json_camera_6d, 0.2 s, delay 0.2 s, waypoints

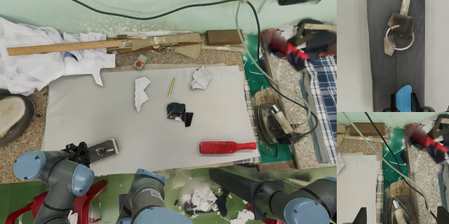R 526 -54 461, -6 -30 95, 100 -6 5, 88. L -383 209 757, -4 22 98, 35 92 -19, 21. Camera 850, 4 -21 -98
{"right": {"position": [0.526, -0.054, 0.461], "rotation": [-0.039, -0.951, -0.306, 0.997, -0.057, 0.049], "gripper": 0.088}, "left": {"position": [-0.383, 0.209, 0.757], "rotation": [0.938, -0.331, 0.108, 0.346, 0.919, -0.190], "gripper": 0.021}}

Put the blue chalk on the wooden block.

{"right": {"position": [0.526, -0.054, 0.461], "rotation": [-0.039, -0.951, -0.306, 0.997, -0.057, 0.049], "gripper": 0.088}, "left": {"position": [-0.383, 0.209, 0.756], "rotation": [0.938, -0.330, 0.111, 0.346, 0.919, -0.190], "gripper": 0.033}}
